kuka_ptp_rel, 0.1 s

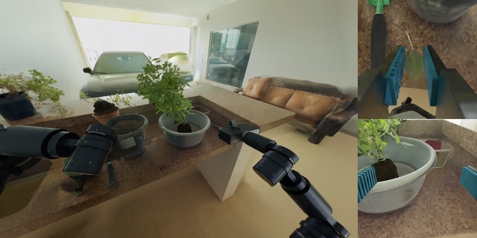R joints 138 -83 48 106 0 -71 -145, 669 -242 237, 93 28 -26, 29 -96 1, 80. L joints -15 75 4 -109 -76 102 -123, 526 277 149, 47 25 -85, 52 -86 3, 17. Torso joints 527. Base. Camera 144 0 589, 86 -1 -51, -1 -100 0

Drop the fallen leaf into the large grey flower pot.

R: GRIP(80.5)
L: PTP_REL {A1 -1.15, A2 -1.97, A3 -0.45, A4 -3.18, A5 1.30, A6 -0.68, A7 4.32}
L: GRIP(0.0)
